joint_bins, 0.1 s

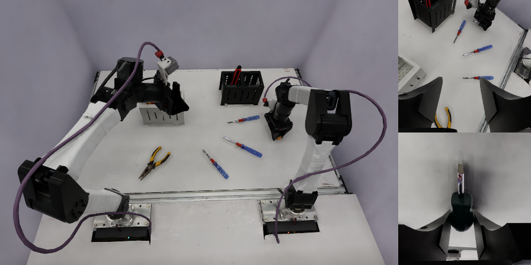R joints -6 117 75 -47 1 -14, 327 -343 13, -1 0 -100, 24 -97 0, 34. L joints -20 74 70 -26 40 9, 302 84 295, 39 -82 -41, -81 -52 26, 62. Camera -172 47 858, 53 -3 -85, -3 -100 2

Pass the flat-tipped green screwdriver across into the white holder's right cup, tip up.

128 123 131 123 125 126 0 128 131 131 125 131 130 172
